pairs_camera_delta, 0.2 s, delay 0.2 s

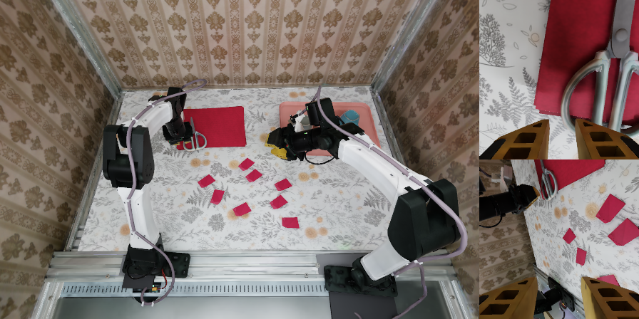R 96 -37 783, -77 13 63, 59 54 61, 34. L -219 -69 978, -3 37 93, 97 -21 11, 19. Camera 851, -2 -50 -87

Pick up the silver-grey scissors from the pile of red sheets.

R: grip=+1 | L: position x=+2 y=+11 z=+19 rotation rx=+0.8 ry=+0.3 rz=-0.2 grip=+1
